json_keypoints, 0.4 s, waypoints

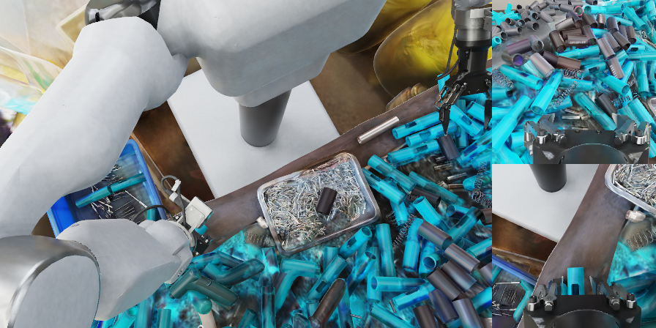R 225 -293 48, -6 12 -99, 90 43 0, 41. L 298 315 154, 79 -25 -56, -28 -96 3, 88. Camera 274 -195 973, -15 7 -99, 45 89 0
{"right": {"points": [231.7, -307.3, 166.5, 197.1, -305.8, 47.7, 252.2, -279.6, 47.6]}, "left": {"points": [203.7, 344.0, 221.5, 283.4, 262.7, 155.5, 313.2, 366.3, 152.0]}}

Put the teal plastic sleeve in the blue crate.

{"right": {"points": [229.4, -302.5, 136.9, 212.9, -292.0, 18.1, 230.9, -283.3, 18.0]}}
